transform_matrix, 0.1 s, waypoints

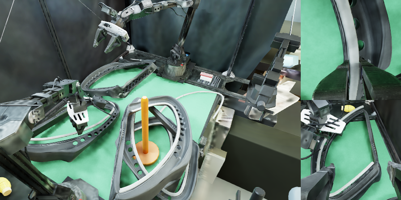R 199 -40 336, 16 91 -39, 99 -14 6, 59. L 146 233 98, -1 14 -99, -86 50 8, 11. Camera -335 523 723, 34 -65 -68, -89 -47 1
right matrix: 0.000 0.988 0.157 0.199 0.392 -0.145 0.909 -0.040 0.920 0.062 -0.387 0.336; gripper: 0.059
left matrix: -0.504 -0.863 -0.009 0.146 -0.856 0.498 0.139 0.233 -0.116 0.078 -0.990 0.098; gripper: 0.011

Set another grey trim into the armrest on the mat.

right matrix: 0.161 0.976 0.144 0.210 0.372 -0.195 0.908 -0.040 0.914 -0.093 -0.395 0.320
left matrix: -0.498 -0.867 -0.013 0.145 -0.860 0.492 0.134 0.233 -0.110 0.078 -0.991 0.098; gripper: 0.000
